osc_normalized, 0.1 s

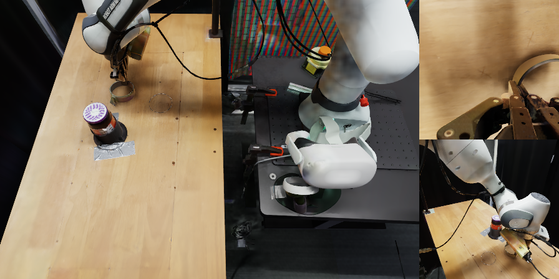R 660 -89 22, 1 12 -99, -1 99 12, 4. Camera 326 498 761, 3 -46 -89, -100 -8 1

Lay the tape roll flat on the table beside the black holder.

[0.008, -0.002, 0.004, 0.006, -0.010, -0.006, 0.94]
